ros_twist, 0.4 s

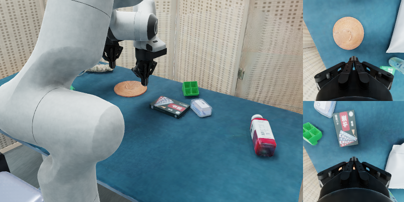R 609 -18 100, -1 0 -100, -98 20 1, 1. L 661 202 107, 0 0 -100, -98 20 0, 2. Camera -247 -615 622, 72 47 -51, 55 -84 0

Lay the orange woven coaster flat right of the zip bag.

right_twist: {linear: {x: 0.061, y: 0.052, z: -0.109}, angular: {x: 0.00, y: 0.00, z: 0.00}}
right_gripper: {position: 0.000}
left_twist: {linear: {x: 0.041, y: -0.005, z: -0.116}, angular: {x: 0.00, y: 0.00, z: 0.00}}
left_gripper: {position: 0.000}
